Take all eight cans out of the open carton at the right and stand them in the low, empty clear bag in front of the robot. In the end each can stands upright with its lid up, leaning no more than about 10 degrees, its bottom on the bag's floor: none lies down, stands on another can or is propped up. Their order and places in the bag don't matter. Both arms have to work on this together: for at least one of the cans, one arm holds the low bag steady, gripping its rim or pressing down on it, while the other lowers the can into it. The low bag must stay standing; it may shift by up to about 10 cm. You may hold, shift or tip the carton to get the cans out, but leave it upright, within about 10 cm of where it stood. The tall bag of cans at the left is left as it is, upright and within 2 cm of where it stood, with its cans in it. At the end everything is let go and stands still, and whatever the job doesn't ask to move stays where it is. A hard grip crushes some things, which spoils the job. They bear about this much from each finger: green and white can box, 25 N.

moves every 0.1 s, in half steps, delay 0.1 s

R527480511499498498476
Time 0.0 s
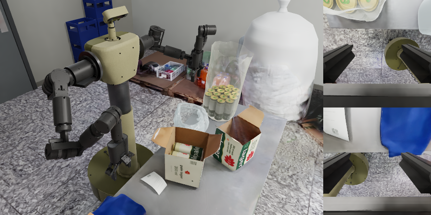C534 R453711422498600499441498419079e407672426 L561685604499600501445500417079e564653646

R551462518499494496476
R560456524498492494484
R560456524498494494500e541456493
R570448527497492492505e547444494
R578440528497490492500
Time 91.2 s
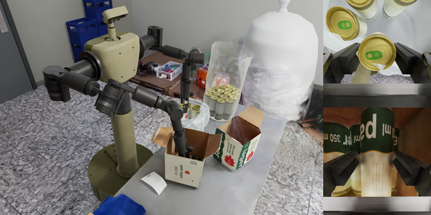C534 R533727445523595481470489405061e452611450 L536706542501600501515501401054e558635606

R500500500502500499479 L498526508
R500500500500500500485 L497526509
R500500500500500500486 L497524509
R500500500500500500486 L498520508
L499518506
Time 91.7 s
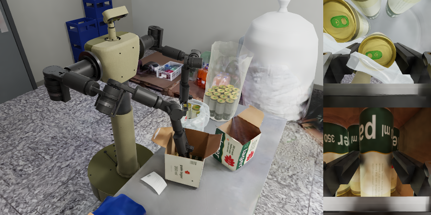C534 R533727445524595481470489405056e452611450 L535713544501600501515501401054e558638607

L499510503
hold
R500488500 L500500500500500500514
R501476502 L500500500500500500509
R501472502 L502500499500500500507
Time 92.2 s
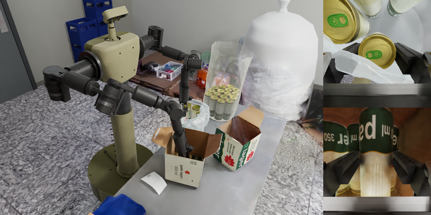C534 R532726445523596481470488405056e451609450 L535714545501600501515501401061e558639608

R501480502
R500458500502500499490 L500470500
R500430500503500498490 L500438500
R502420499503500498490 L499428498
R502420499504500499490 L499430496
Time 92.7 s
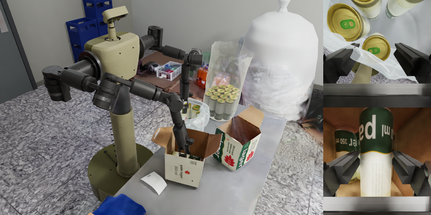C534 R532712445524596483470490405056e448601448 L536704544501600501515501401062e558633606

R503420501504502499490 L496432483494514492516
R502420499503502498490 L491434472490526485516
R502422499503500498490 L488434469487530482512
R502422499504500499490 L489434466487532482500
R501422502504500499490 L489434466489532481500
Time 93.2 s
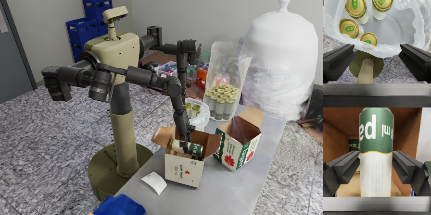C534 R532691446524596487470494405056e444591447 L533686537512599490492491401075e556621602

R501422502503500498490 L489436466489530481500
R502430520509506499490 L489436464487530482500
R499440537513512501490 L488434465487530482500
R499446562518516505490 L489434466487530482500
R499446583523522506490e514482551 L488434465487530482500
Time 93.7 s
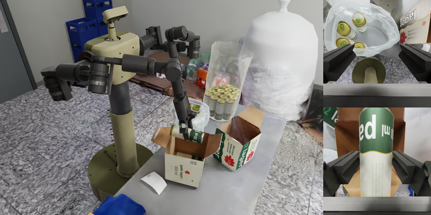C534 R532674451523597493463502407056e442585450 L530670529524594476465485407075e553611599

R500470566525524505490e513494537 L493456476492520489500
R501490536526524506490 L496478488497510495500
R500498524523522506490 L496480491497510495500
R499502523519518506490 L496476488495512493500
R501500519515514504490 L496480488495510493500
